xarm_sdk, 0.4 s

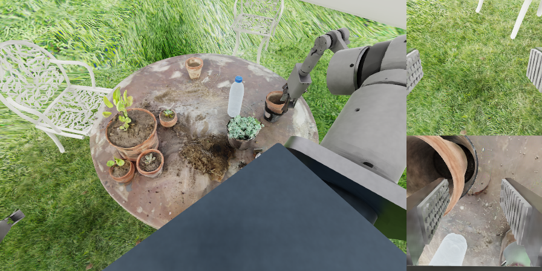R 332 -719 174, 12 -11 -99, -78 61 -16, 44. L 602 453 42, 73 2 -68, 2 -100 -1, 81. Base. Head -36 54. Camera 47 -36 817, 45 -35 -82, -59 -81 1
right.set_servo_cartesian([331.8, -718.8, 173.8, -170.6, -0.8, -128.3])
right.set_gripper_position(464)
left.set_servo_cartesian([601.8, 453.4, 41.8, -178.8, -47.1, 0.2])
left.set_gripper_position(849)
base.move(0.0, 0.0, 0.0)
head.move(-35.6, 54.5)

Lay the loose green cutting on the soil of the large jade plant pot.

right.set_servo_cartesian([319.4, -704.8, 174.4, -170.9, -1.2, -125.7])
right.set_gripper_position(170)
left.set_servo_cartesian([601.9, 453.2, 41.7, -178.8, -47.1, 0.2])
head.move(-35.5, 54.3)
